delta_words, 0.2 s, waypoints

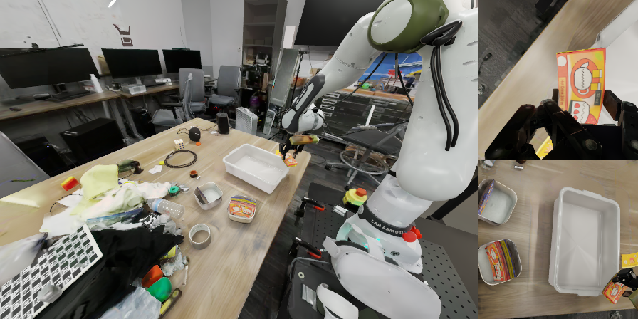R 313 531 763, 0 100 -1, -99 0 -15, 57. Camera 657, 2 59 81, 100 -3 0

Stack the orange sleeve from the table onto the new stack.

R up 3 near 1 tipaway 0 close 12
